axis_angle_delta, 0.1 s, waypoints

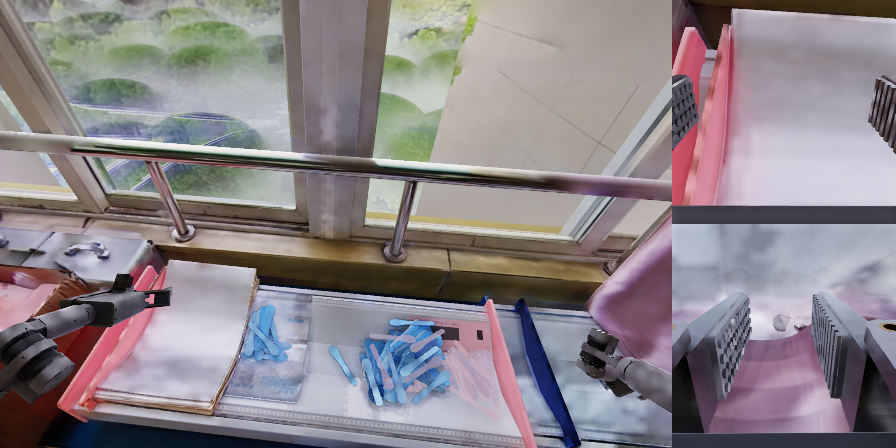R 421 -812 -60, 17 -81 -56, 98 21 -1, 32. L 481 438 162, 72 0 -69, 0 -100 -1, 81. Base. Camera 58 4 809, 72 1 -69, 4 -100 3

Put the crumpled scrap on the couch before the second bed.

right position: 0.0 -0.4 -0.2; rotation: 0.22 -0.12 0.97 1.0; gripper: 3.4
left position: 0.0 0.0 -0.1; rotation: 0.45 0.30 -0.84 0.2
base: 0.0 0.0 0.0
